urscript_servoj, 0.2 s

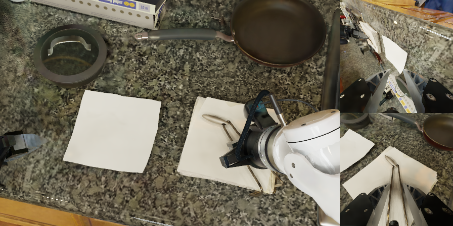R joints 23 -43 -32 -100 117 39 -15, 545 -110 57, 45 30 -84, 55 -83 0, 30. L joints 72 6 -55 -106 39 -34 4, 470 252 88, 56 -63 -54, -2 64 -77, 30. Camera 88 -44 920, 50 8 -86, 15 -99 0
servoj([0.4013, -0.7435, -0.5660, -1.7478, 2.0366, 0.6782, -0.2689]) # right
rq_move(158) # right
servoj([1.2493, 0.0981, -0.9647, -1.8445, 0.6830, -0.5946, 0.0767]) # left
rq_move(158) # left

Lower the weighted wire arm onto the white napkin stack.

servoj([0.4037, -0.7619, -0.5614, -1.7341, 2.0411, 0.6843, -0.2611]) # right
rq_move(183) # right
